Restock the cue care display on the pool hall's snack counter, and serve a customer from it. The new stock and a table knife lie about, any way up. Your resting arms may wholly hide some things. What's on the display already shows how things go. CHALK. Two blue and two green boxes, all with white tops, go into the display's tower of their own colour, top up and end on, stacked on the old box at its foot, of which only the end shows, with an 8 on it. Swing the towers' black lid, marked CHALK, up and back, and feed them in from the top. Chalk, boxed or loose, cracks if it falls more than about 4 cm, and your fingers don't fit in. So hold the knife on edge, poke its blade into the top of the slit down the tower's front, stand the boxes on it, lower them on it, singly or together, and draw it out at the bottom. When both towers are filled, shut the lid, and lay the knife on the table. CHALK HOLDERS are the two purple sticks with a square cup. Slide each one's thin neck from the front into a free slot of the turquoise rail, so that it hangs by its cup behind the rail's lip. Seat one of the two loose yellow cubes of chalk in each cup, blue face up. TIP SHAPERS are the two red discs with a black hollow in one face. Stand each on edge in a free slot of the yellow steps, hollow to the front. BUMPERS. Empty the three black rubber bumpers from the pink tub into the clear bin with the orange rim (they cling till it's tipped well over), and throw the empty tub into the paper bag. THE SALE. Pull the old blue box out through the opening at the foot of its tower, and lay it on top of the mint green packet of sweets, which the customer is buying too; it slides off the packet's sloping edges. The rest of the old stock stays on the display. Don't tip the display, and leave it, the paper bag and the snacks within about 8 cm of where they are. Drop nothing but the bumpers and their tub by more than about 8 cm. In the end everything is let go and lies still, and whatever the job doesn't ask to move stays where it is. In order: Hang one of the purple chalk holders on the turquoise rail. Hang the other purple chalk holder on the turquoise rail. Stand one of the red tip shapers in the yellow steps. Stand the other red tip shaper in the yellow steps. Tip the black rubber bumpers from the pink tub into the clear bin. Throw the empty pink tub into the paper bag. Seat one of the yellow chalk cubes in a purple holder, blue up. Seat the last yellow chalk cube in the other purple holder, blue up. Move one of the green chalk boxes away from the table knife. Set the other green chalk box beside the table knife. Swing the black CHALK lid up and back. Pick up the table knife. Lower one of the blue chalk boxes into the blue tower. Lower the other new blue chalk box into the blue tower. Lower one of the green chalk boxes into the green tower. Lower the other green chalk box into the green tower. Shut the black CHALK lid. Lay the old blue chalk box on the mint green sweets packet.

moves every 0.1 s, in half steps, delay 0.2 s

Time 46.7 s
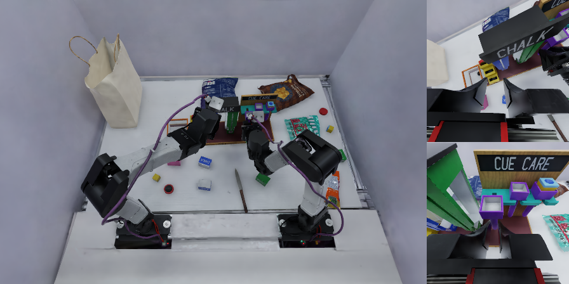C561 R540717399495511599600500505015 L495696383516549586594518472039

hold
R499502511
R499504525497498500490
R498506537
R501514540
R501526526492498494490
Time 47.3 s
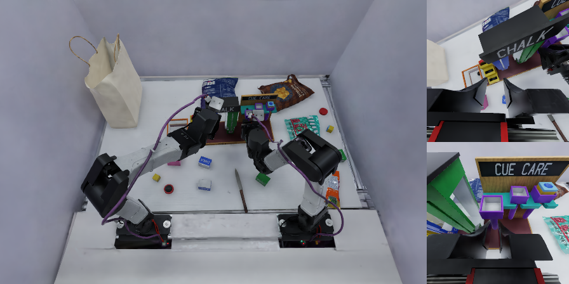C561 R540714402495508600600502505015 L495696383516549586594518472039

R499526523492498494490
R497524530493498495490
R498522534492498497490
R498522534492496497490
